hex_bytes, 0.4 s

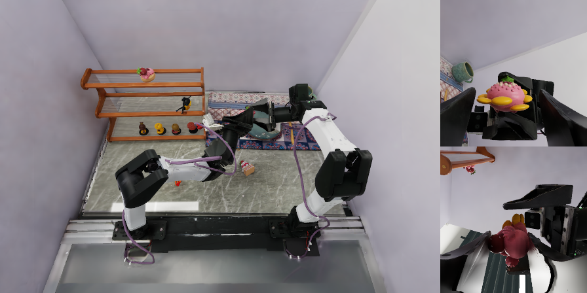R 123 562 479, -93 34 13, -3 30 -95, 48. L 98 551 470, 20 -27 94, 23 -92 -31, 83. Camera 859, 2 86 52, 100 -2 0

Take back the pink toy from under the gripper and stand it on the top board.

8067FA7FC8078087FCF858088027FF7E380F7ECCBF
